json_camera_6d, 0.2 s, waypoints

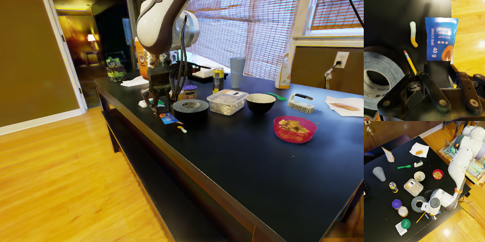R -71 -33 652, 3 88 47, -90 23 -37, 44. Camera 324, -6 -89 -45
{"arm": {"position": [-0.071, -0.033, 0.652], "rotation": [0.431, 0.409, -0.804, -0.902, 0.225, -0.369], "gripper": 0.044}}

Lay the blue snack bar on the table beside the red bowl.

{"arm": {"position": [-0.059, -0.035, 0.643], "rotation": [0.438, 0.378, -0.816, -0.897, 0.240, -0.370], "gripper": 0.004}}
